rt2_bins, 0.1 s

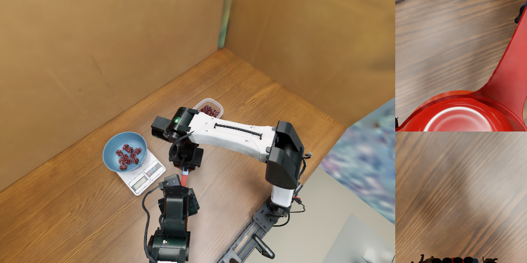R 312 -83 129, -15 17 -97, -81 -58 3, 19. L 260 -7 109, 44 -38 -81, -43 -88 18, 63. Camera 152 25 766, 33 -33 -88, -68 -73 1

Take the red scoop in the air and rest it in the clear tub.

0 128 128 128 128 128 128 216 128 128 128 128 128 128 80
